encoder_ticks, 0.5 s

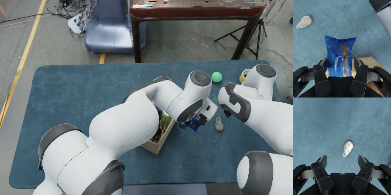R joints -12 -5 -3 -143 0 137 99, 444 -372 180, 0 0 -100, -36 93 0, 70. L joints -18 7 -28 -123 2 130 36, 391 -147 210, -2 -2 -100, -80 61 0, 56. Camera -25 27 1166, 49 1 -87, 0 -100 -1
1911,1988,2009,424,2044,3611,3172,70,1845,2131,1733,651,2074,3524,2453,56

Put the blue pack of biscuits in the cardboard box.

1924,2032,2014,402,2048,3676,3186,70,1917,2009,1794,544,1834,3496,2699,56
